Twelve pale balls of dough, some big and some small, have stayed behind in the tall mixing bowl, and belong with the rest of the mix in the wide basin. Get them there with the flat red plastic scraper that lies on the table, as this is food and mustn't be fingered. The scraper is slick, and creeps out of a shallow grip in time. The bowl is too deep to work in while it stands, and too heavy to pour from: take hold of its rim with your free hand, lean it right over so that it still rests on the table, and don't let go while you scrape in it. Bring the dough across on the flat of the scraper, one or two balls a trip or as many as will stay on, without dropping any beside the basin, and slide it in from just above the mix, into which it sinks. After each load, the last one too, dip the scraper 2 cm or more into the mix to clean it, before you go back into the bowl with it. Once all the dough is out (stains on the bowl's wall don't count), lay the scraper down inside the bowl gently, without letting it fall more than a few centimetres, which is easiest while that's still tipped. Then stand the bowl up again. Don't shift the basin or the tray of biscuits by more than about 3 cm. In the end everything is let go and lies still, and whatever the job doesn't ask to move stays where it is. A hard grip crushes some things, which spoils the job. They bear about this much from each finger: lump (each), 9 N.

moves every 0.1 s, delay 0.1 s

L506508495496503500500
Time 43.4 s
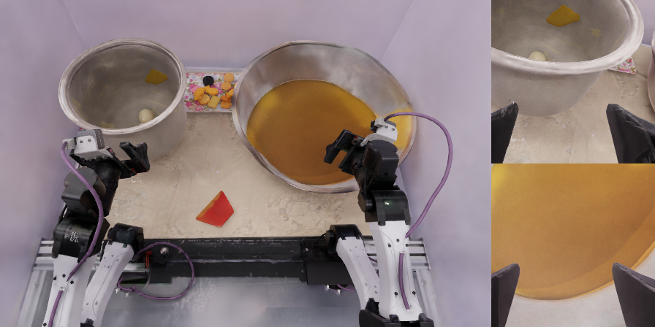C564 R579681354506547588594526479090 L433670348501515599597478502091

L512516489491507501500
L522530482483513503500
L529539476478517504500
L535546473473520507500
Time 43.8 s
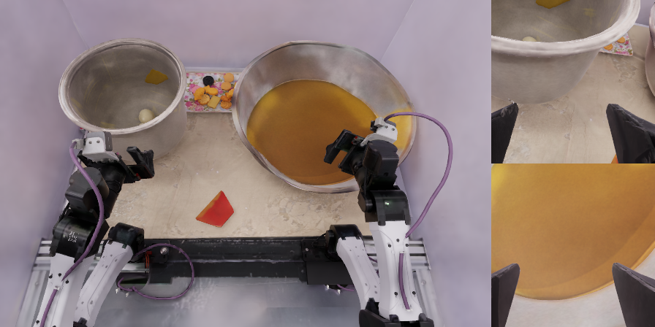C564 R579681354506547588594526479090 L440679344513528595598481492091

L536549472470520509500
L537552474469519513500
L536552476470518515500
L540551477472518517500
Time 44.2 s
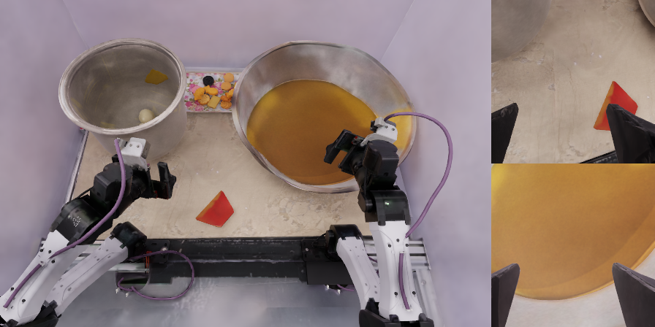C564 R579681354506547588594526479090 L454697335532560574594488469091

L543550478474518518500
L548550477477518518500
L551550477479518517500
L552544478483517513500
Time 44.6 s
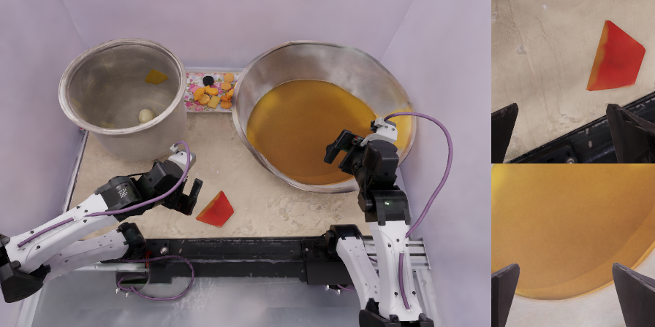C564 R579681354506547588594526479090 L467716326525586545587501450091

L553539480485516510500
L548526485490513505500
L545515489493510500500
L533502496497505496500
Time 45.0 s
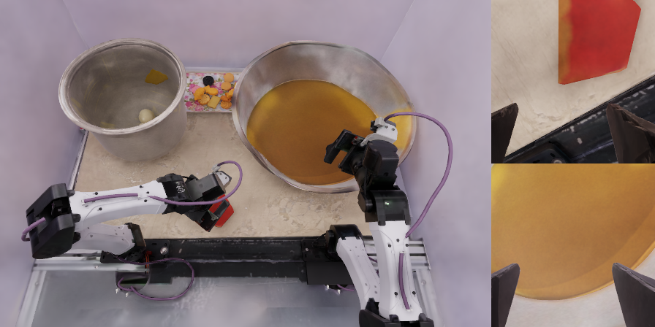C564 R579681354506547588594526479090 L478731319515595526576506436091

L522495500499502494500
L514491502501500494500
L511490502501499495500
L510490502501499496500
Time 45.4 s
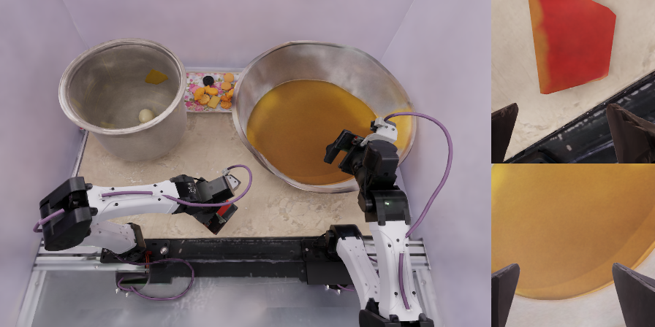C564 R579681354506547588594526479090 L481732319517596524575504434091

L509491502501499496500
L508492501501500497500
L504495500
L502497500
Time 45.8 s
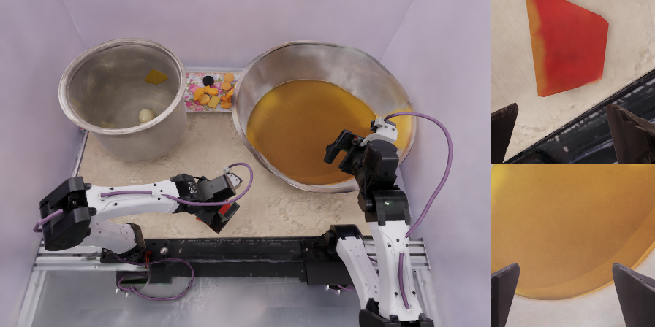C564 R579681354506547588594526479090 L483730319519595525575502434091

L500498500
hold
hold
hold
hold
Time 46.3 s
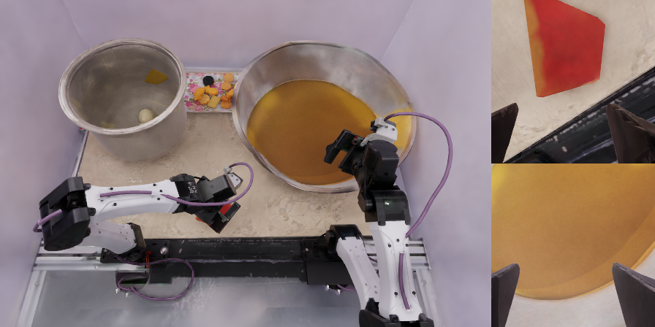C564 R579681354506547588594526479090 L484730319520595525575502434091

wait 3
L501503502
L503506504
L507513507
L510520509500499500500
L510527508
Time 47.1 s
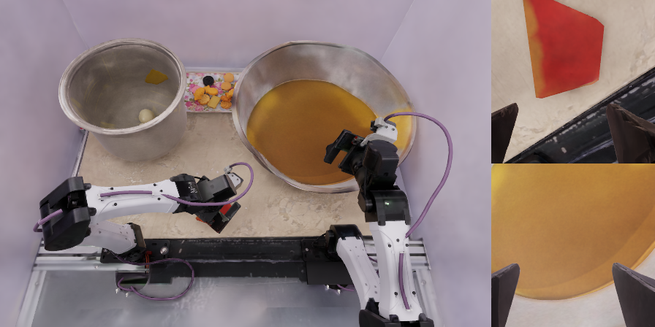C564 R579681354506547588594526479090 L485731319520595525575502434091

L507531508
L502530506
L498529504
L497521503
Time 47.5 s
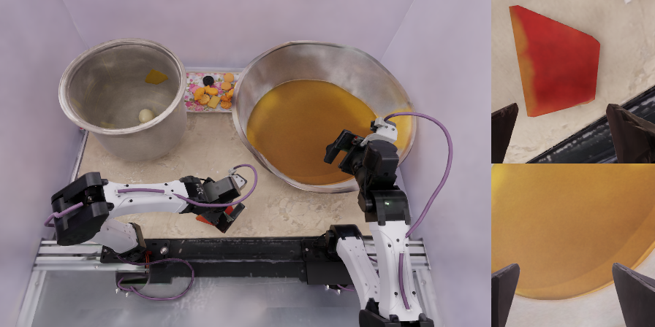C564 R579681354506547588594526479090 L487737321521594525576501435091

L497515502
L496512502
L494512501
L493512500499500503500
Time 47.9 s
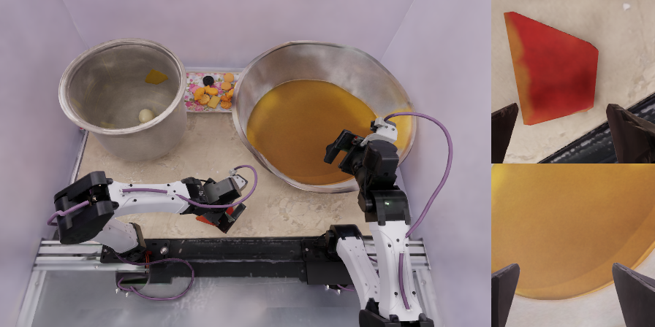C564 R579681354506547588594526479090 L489738321523594526576500435091

L492512500499500503500
L492511500499500503500
L495507500
L498503501
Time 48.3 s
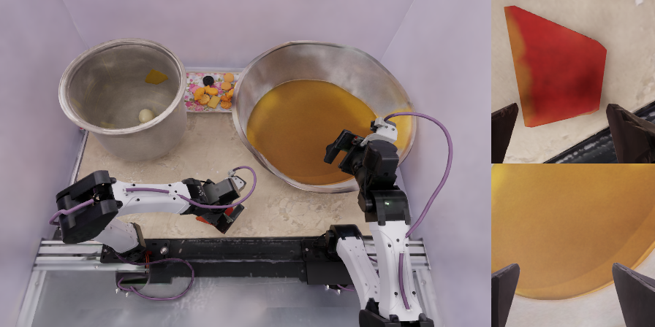C564 R579681354506547588594526479090 L486741321520595525577501436091

hold
hold
hold
hold
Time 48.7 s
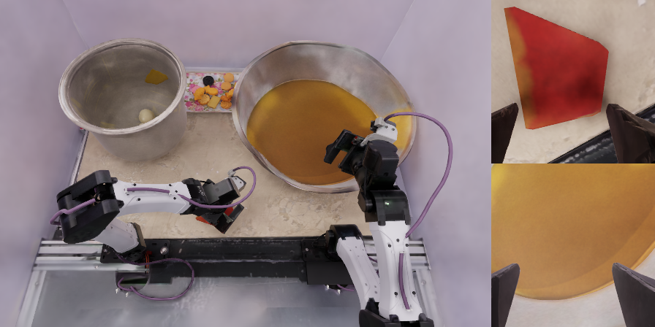C564 R579681354506547588594526479090 L487741321520595526576501435091

L498500500
L497501501
L497501501
hold
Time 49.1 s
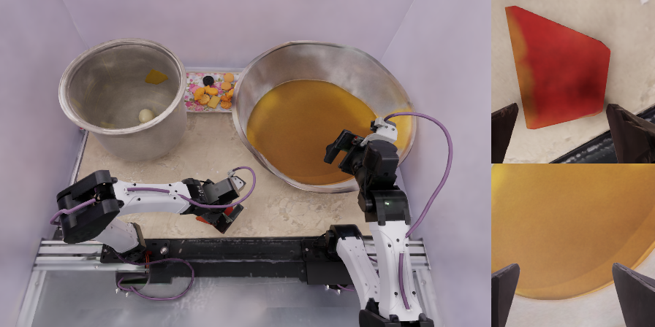C564 R579681354506547588594526479090 L486741322520595525576502435091

hold
L502498500
L501498500
L501498500
L501498500
L501498500
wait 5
L501502500
L501505500
L501505500
L500508500
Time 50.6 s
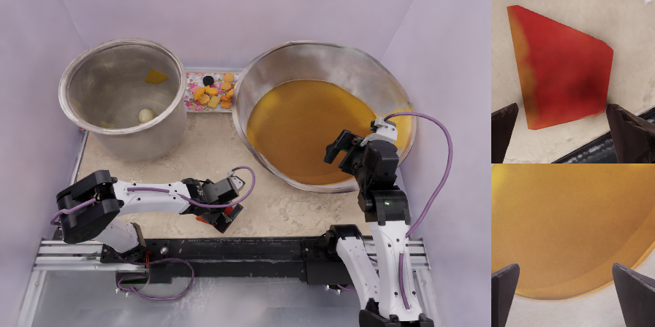C564 R579681354506547588594526479090 L486742322520595526576501435091

L500510499
L499512499
L499513499
L499512499499499502460
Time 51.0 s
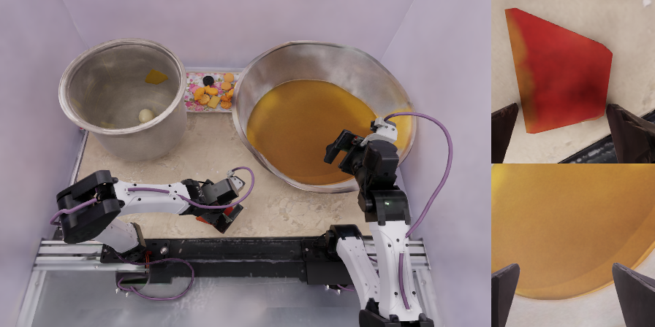C564 R579681354506547588594526479090 L487742322522594526576500435091

L497511498499499502460
L496511498499499503460
L496511498499499503460
L496511498499499503460
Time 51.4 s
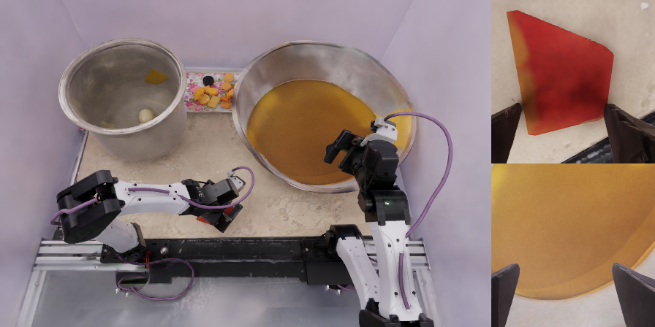C564 R579681354506547588594526479090 L487742322522594526576500435084

L496511498499499503490
L496511498498499503490
L496511498498499503490
L496511498499499503490
L496511497
L496511497499499503490
L496511498499499503490
L496511499498499503490
L496511499499499503490
L496511498499499503490
L496511498
L496511498498499503490
L496511499499499503490
L496511498499499503490
R494500498500495497460 L496507499499502502490
R487501497500490495460 L495503501499504502490
R476501493501480490460 L494494503500509501490
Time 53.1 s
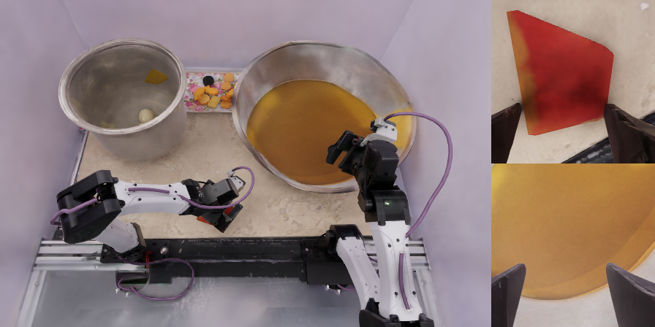C564 R577681354504547588595525482052 L487742322522594526575501434084

R468502490502472485486 L492486504501514500490
R462503487504466481492 L491474507502519499490
R459505486505462479500 L491464508504524497490
R458506485507461478500 L491457509504528495490
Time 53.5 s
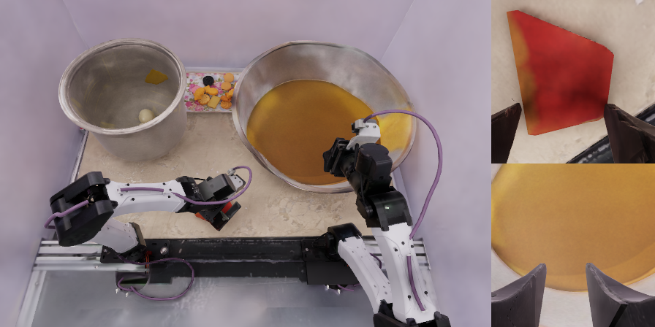C564 R566682351484546587599511513039 L485738324527593525566500425084

R458505485510461478500 L493452509505531494490
R457504485512460479500 L495448508505533492490
R457501486515460480500 L495447506505535491490
R457499487517461482500 L494448503504535491490
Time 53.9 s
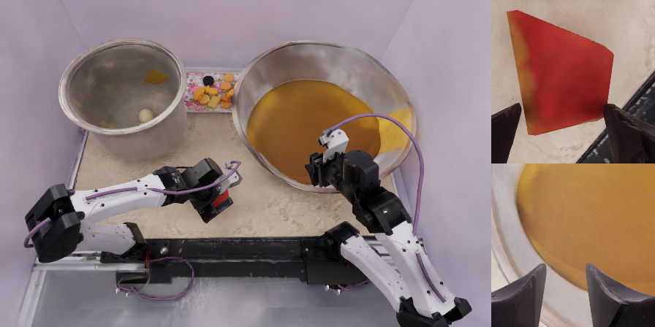C564 R552685345459547578585490551039 L482724329540589521545501411084

R455498487519461483500 L494449500504535490490
R453499486521461484500 L496451496503534489490
R452500486523461485500 L497453493502533487490
R450501484524461486500 L498461491501529488490
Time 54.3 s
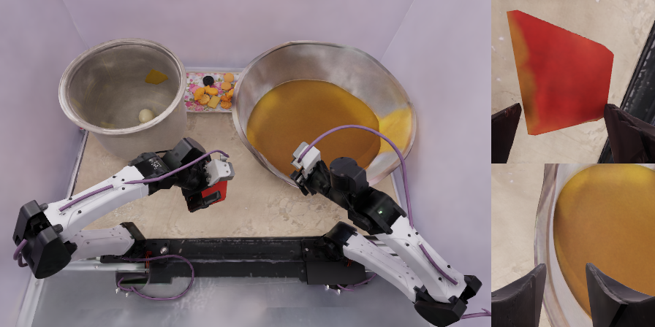C564 R539687339438545564555467577039 L480710332553584512520501402084

R449501483526462487500 L500467490500525489490
R447500481528462489500 L502477488500519492490
R446500480529462491500 L503484489499513494490
R446499478531463493500 L504488491499508496490
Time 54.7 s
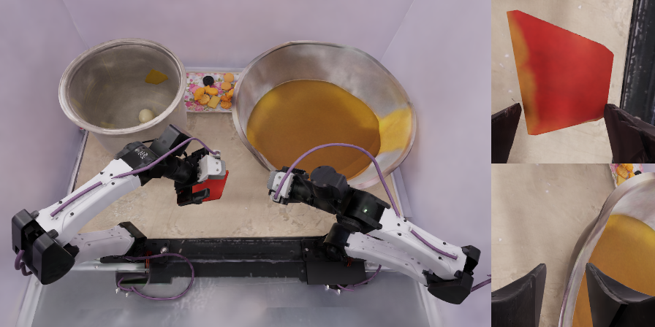C564 R524691331423545545516445582039 L479705331560580503503501400084

R445498476532464495500 L503489494499505496490
R445497473532465498500 L503489496500504496490
R447495473532467500500 L504489497500503496490
R455492477528473503500 L503490498500502497490
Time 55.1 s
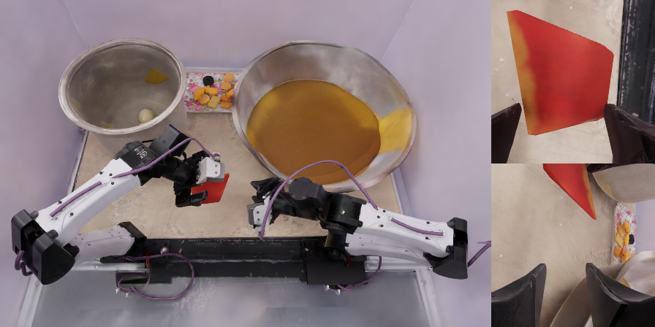C564 R509696323415544527482426565039 L479704329561579500500500400084

R462489480524478505500 L502493499
R475486488516486507500 L501497499
R485483493510491507500
R492485497506495507500
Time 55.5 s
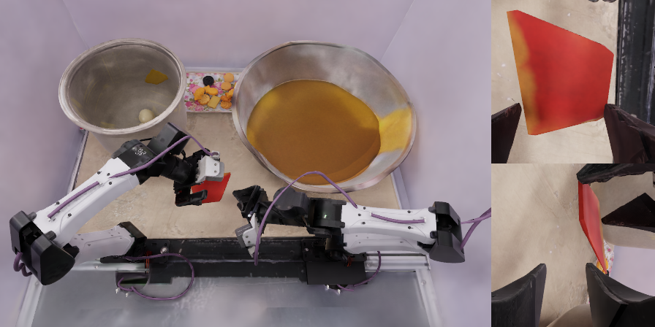C564 R501697319411541520472416547039 L480702329563578499498500400084

R495489497504497505500
R496492497502497504500
R497494497501498503500
R498495497501498503500
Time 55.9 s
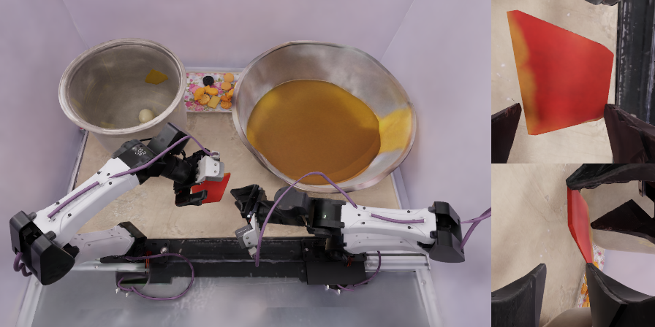C564 R500696319410538519473415544039 L480702329563578499498500400084

R499497498
R499498498
R499499498
R500499499
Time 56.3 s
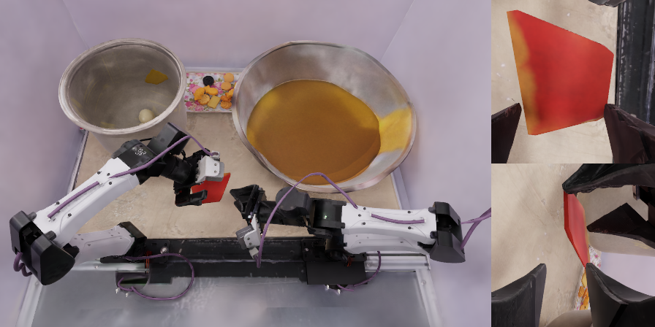C564 R500695318409536518474414543039 L480702329563578499498500400084

hold
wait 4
R498501501503499498500
R496502501507497498500
R490504502513495497500
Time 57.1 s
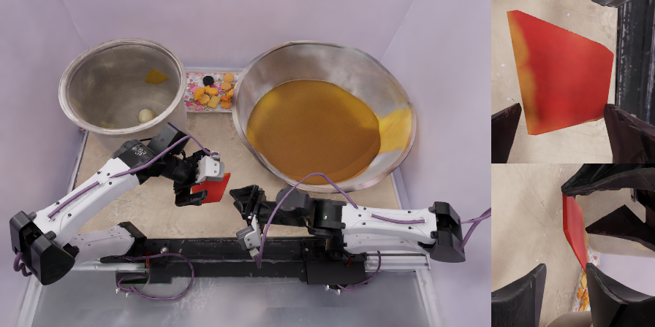C564 R500695318409536518474413542039 L480702329563578499498500400084

R484505502518494497500
R477506503521493497500
R475506504521493498500
R479501506518495499500
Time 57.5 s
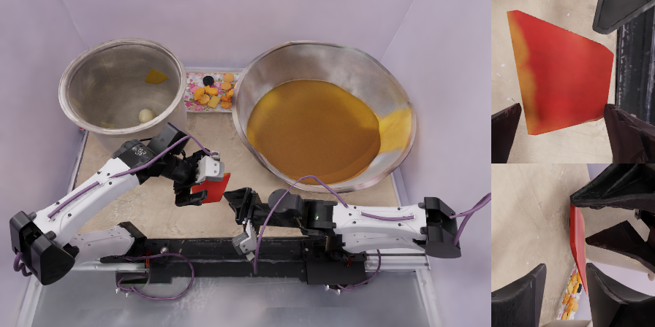C564 R494699318409539516466410525039 L480702329563578499498500400084

R482498507515496501500
R484496506512497502500
R484496506510498502500
R486497506508499502500
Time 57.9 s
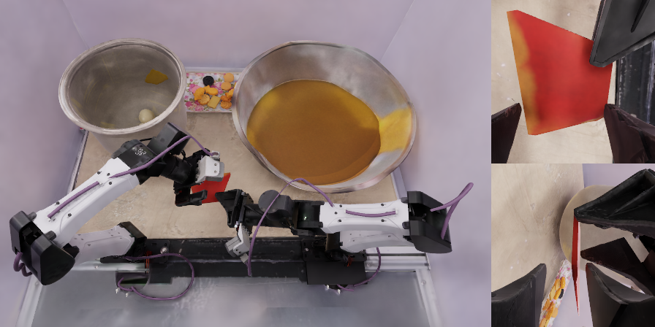C564 R490701319409539516463408513039 L480702329563578499498500400084

R488495505507500502500
R489493505506500503489
R489494505506500502489
R488494505505500502492
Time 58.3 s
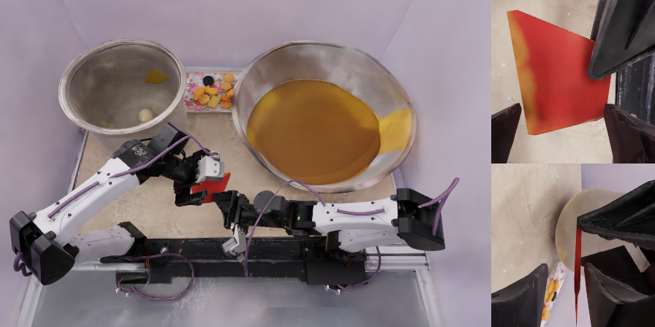C564 R487702320409538516463408508029 L480702329562578499498500400084

R489494505504500502500
R491493504503501502500
R493492504502501502500
R494492504502502502500
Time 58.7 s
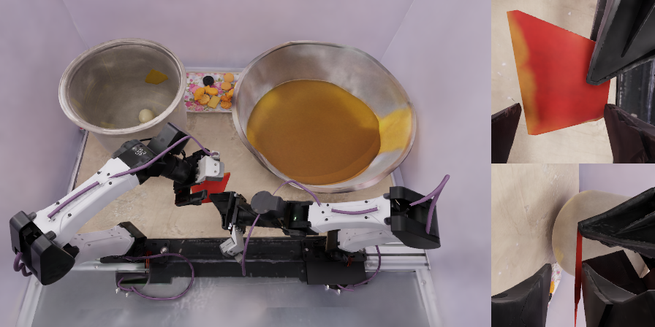C564 R486703320409538516463407506028 L479702329562578499499500400084

R495492504
R495491504
R495492503
R495491503
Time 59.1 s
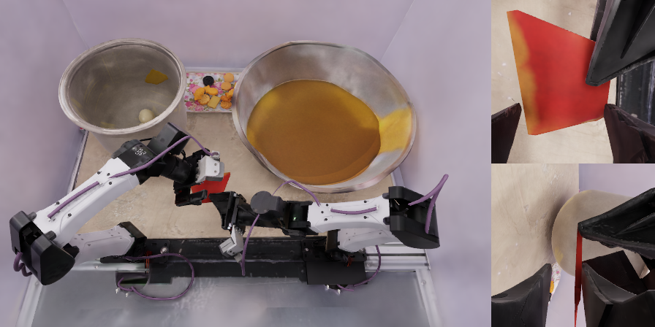C564 R486703320409538517463407505028 L480702329562578500499501400084

R496492502
R497494502
R499496501
hold
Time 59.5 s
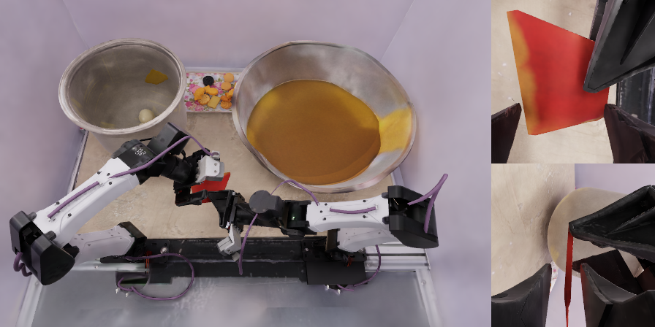C564 R485701321409536518464407505028 L480702329562578500499501400084

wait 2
R497501499500499500491
R494502499500499500491
R492503498500499500493
R492503498
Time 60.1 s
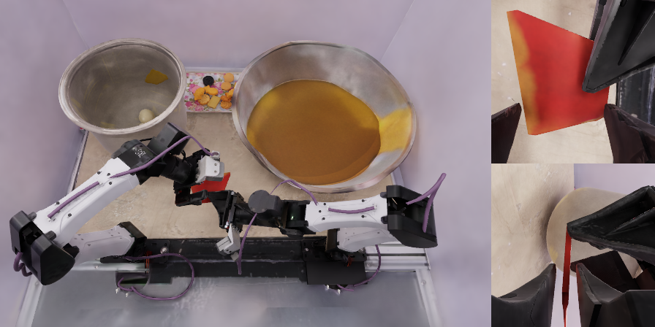C564 R483701321409536518464407504020 L480702329562578500499500400084

R495502498500500500480
R497500499500500501480
R499500500500500500489
R500502500499500500495
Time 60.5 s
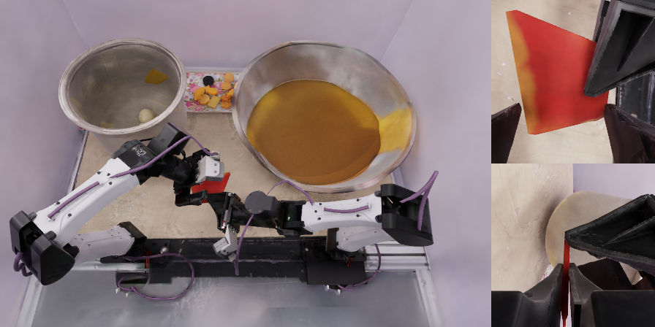C564 R482701321408536518464407504006 L479702329562578499499500400084

R500502500499500500495
R500502500499500500495
R500502500
R500502500
R500502500
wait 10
L501499500500500499514
L501499500500500499507
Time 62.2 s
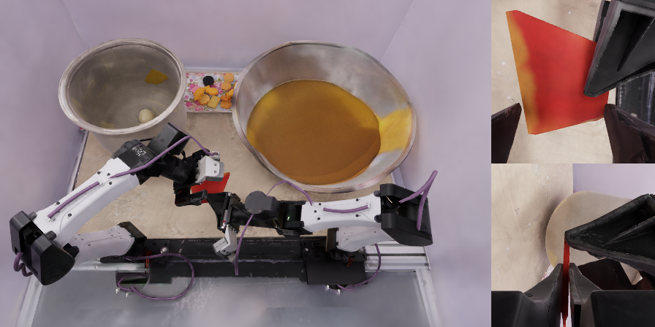C564 R482701321408536518465407504006 L479702329562578499499500400084

L501499500500500499507
hold
L498501501
L497501502
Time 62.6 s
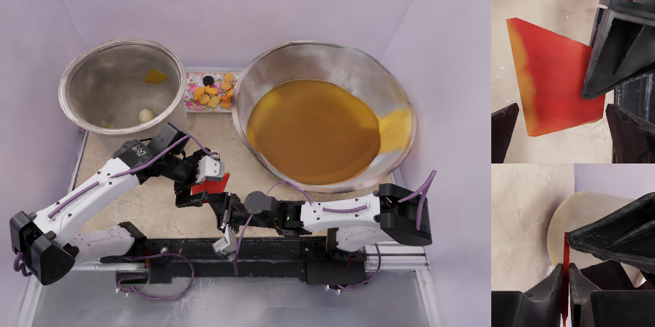C564 R482702321408536518465407505006 L480702329564577498498499400090

L497501502
L493496501501499498500
L489491501501499495500
L480479502501499491500
L474471499500500490500
L468459505501494492500
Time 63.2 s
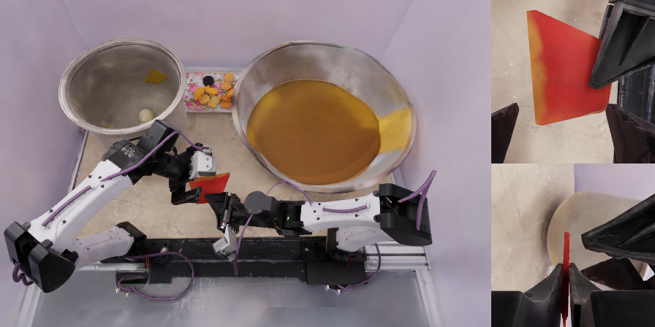C564 R482702321408536518465407505006 L475697332569572504505501400090

L467446512504488494500
R504497502497502500495 L462438520505481496500
R507494503493505501495 L457438522505476498500
R513489505486509502495 L451444527503472499484
